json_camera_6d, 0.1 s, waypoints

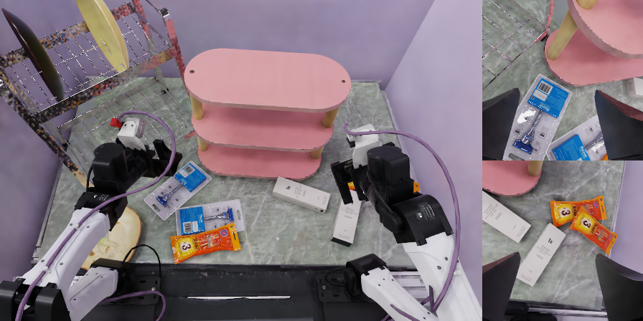R 290 38 810, 3 -37 93, 92 -36 -17, 87. L -204 -18 907, 41 -58 71, 89 9 -44, 87. Camera 958, 1 -52 -85
{"right": {"position": [0.290, 0.038, 0.810], "rotation": [-0.392, -0.858, -0.331, 0.919, -0.356, -0.167], "gripper": 0.087}, "left": {"position": [-0.204, -0.018, 0.907], "rotation": [-0.185, -0.812, -0.553, 0.894, 0.094, -0.437], "gripper": 0.087}}

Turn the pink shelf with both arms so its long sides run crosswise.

{"right": {"position": [0.274, 0.018, 0.831], "rotation": [-0.558, -0.731, -0.393, 0.824, -0.434, -0.363], "gripper": 0.087}, "left": {"position": [-0.186, -0.025, 0.900], "rotation": [-0.426, -0.746, -0.512, 0.820, -0.079, -0.567], "gripper": 0.087}}
